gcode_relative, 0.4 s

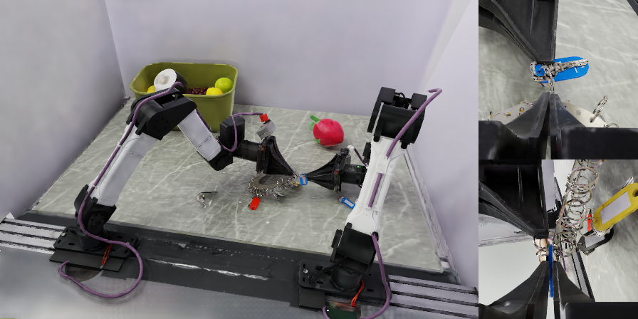R 291 -221 71, 22 97 -14, -6 -13 -99, 4. L 291 -159 82, -19 -98 0, -98 19 10, 2. Camera -452 -143 705, 77 14 -62, 17 -98 0

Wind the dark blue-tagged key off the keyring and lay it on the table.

T1 G91 G1 X0.4 Y-0.4 Z-0.1 A0.0 B-0.1 C0.1 S0.0
T2 G91 G1 X-3.1 Y-1.8 Z-0.8 A0.2 B0.2 C-0.2 S0.0
